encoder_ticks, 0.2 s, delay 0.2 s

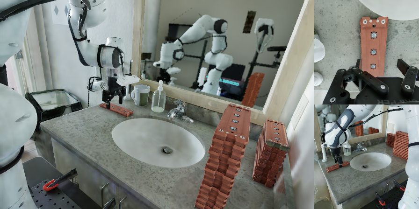R joints 9 23 13 -116 -7 138 -66, 557 221 27, 0 -1 -100, -100 -2 0, 88. Camera -44 -374 401, 81 45 -38, 52 -85 11
2150,2308,2197,726,1963,3615,1299,88

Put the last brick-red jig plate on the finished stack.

2150,2347,2194,756,1954,3622,1294,88
